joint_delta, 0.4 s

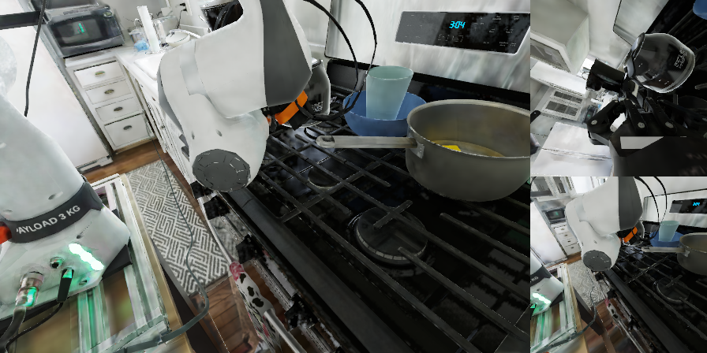R joints -6 9 -24 -158 99 93 78, 435 42 151, 63 77 -9, 29 -34 -90, 24. Camera 152 -463 356, 36 70 -61, 83 -54 -13

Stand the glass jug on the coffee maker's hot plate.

R527469502547394577387499
